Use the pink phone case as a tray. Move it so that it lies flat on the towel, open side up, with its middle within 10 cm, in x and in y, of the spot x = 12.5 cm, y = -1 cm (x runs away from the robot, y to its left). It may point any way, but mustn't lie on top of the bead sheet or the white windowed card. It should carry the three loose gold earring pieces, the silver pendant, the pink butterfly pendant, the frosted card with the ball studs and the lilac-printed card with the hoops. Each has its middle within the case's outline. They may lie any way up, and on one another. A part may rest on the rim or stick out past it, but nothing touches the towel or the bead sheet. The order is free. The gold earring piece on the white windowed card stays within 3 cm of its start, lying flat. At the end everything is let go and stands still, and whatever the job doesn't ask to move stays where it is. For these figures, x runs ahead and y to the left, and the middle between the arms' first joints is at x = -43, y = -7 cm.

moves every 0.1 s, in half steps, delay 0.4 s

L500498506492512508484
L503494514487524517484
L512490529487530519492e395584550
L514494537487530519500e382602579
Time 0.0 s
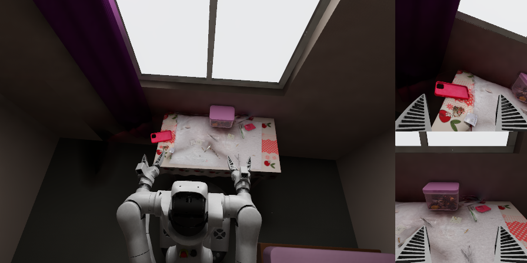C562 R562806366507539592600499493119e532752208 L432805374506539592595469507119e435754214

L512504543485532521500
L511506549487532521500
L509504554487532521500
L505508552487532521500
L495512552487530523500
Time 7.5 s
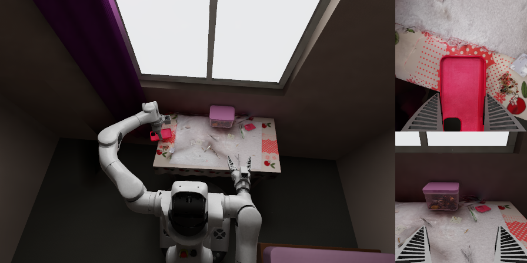C562 R562806366507539592600499493119e532752208 L432839421500600501519501402074e397715358

L534478504500508500490
L559478509500508500490
L571486510500508500490
L565492508500506498490
L567494508500506498490
L573498508500506500490e557490523
L568502504e555488521
L567498512502506500490
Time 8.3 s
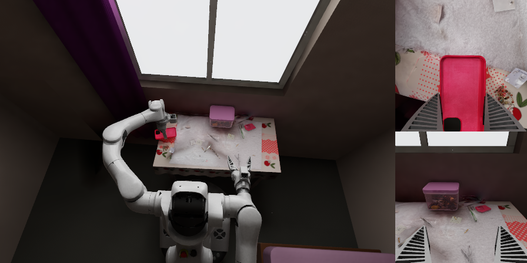C562 R562806366507539592600499493119e532752208 L444836423499600501513501401074e404714362

L573502512500506498490
L564506506498506498490
L568510504498508498490
L576512506500508498490
L570510504500506498490
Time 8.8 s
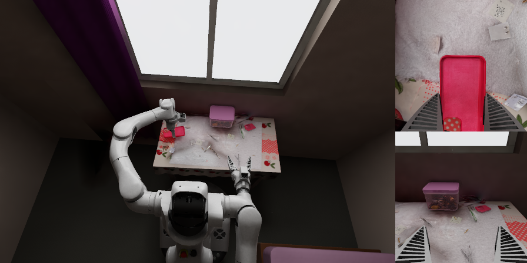C562 R562806366507539592600499493119e532752208 L459836425499600502509502400074e416714366

L564514504500506498490
L560516505500508498490e562504502
L556516503500508498490e562504500
L541506508
L534508504500504500490
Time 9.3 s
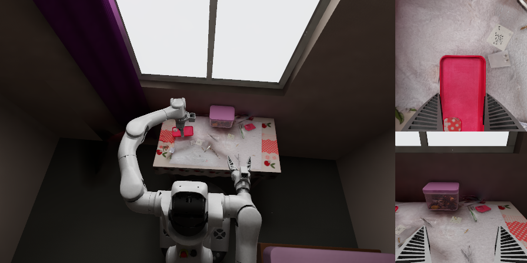C562 R562806366507539592600499493119e532752208 L474838427499600501504501400074e429716368

L528514500498506500490
L528514498498506498490
L522512501
L516512499500506500490
L514512499500506500490
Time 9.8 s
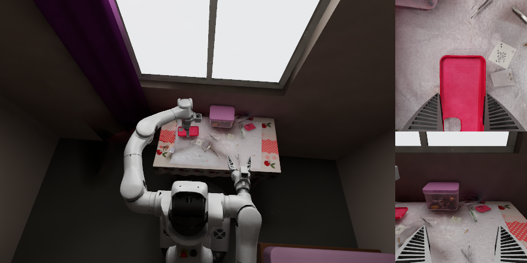C562 R562806366507539592600499493119e532752208 L483841428499600501500501400074e439717369

L512512497500506498490
L508510498
L506510500e516496497
L506512500e520496497
L510500505
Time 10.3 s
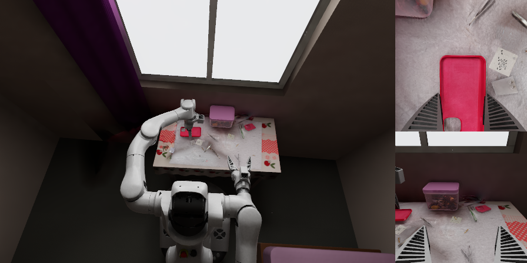C562 R562806366507539592600499493119e532752208 L486844428500600501496501400074e443719368

L510498503
L508500502
L506500500
L506500500
L506500498
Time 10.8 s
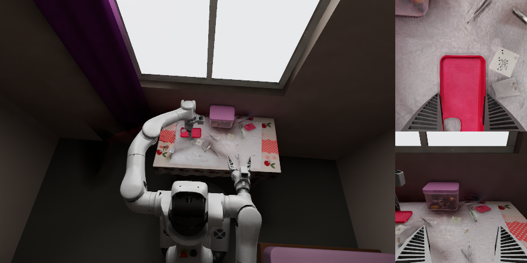C562 R562806366507539592600499493119e532752208 L486846428499600501495501400074e445718368

L504500498
hold
hold
L502500500500502500515
L500500500500502500515
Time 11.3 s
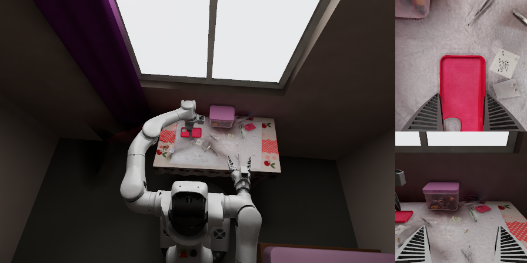C562 R562806366507539592600499493119e532752208 L486846428500600501495501400074e445718368

L500500500500500500511
hold
hold
hold
hold
L496484496
